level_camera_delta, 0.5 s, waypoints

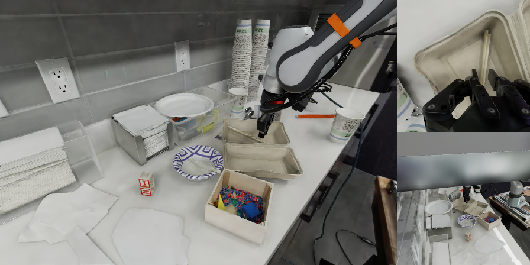R 239 390 597, -4 100 4, -60 1 -80, 26. Camera 432, 0 54 84, 100 0 0

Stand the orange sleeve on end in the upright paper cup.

R554458543499502500507
